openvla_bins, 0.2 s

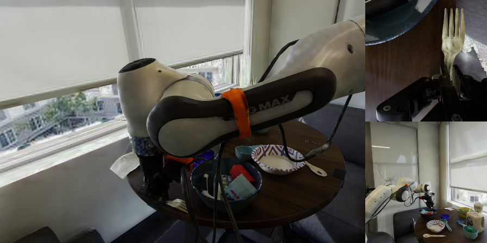R -50 196 554, 10 87 49, -46 48 -75, 11. Camera 412, -8 -92 -38

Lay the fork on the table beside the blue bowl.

134 133 130 128 128 128 0
